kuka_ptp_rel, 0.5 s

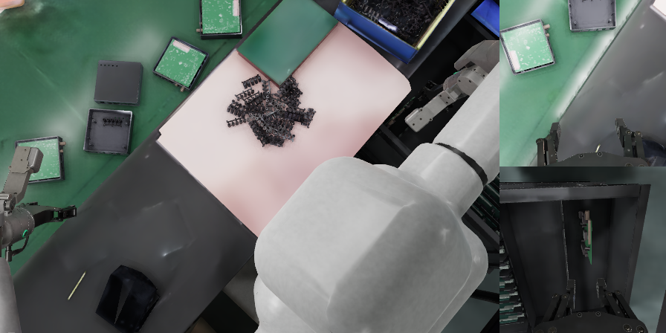R joints 12 88 -101 -89 4 1 -5, 39 -523 -60, 10 -1 -99, 99 -5 10, 28. L joints -93 56 110 -85 -56 50 -37, 479 290 170, 16 -20 -97, -79 -62 0, 72. Camera 132 68 1154, 11 -12 -99, -73 -68 0

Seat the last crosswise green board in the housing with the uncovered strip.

R: PTP_REL {A1 -0.70, A2 -13.97, A3 0.08, A4 16.18, A5 2.79, A6 -2.39, A7 -0.37}
R: GRIP(28.7)
L: GRIP(72.4)
